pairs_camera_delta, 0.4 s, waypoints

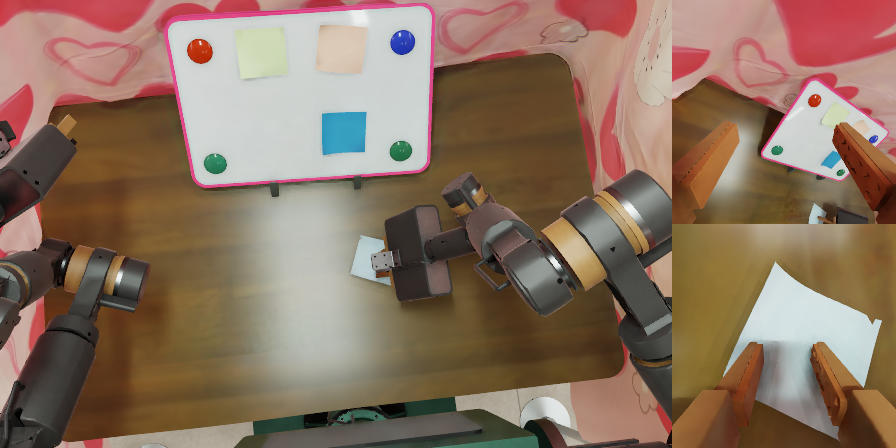R 79 72 1120, -49 22 84, -15 -97 16, 26. L -351 -109 791, 11 -63 77, 82 -38 -43, 53. Camera 1132, 0 -17 -98

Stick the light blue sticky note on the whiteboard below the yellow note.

R: position x=+10 y=+12 z=-3 rotation rx=+0.0 ry=-0.1 rz=-1.3 grip=-1 | L: position x=+0 y=+0 z=+0 grip=-1
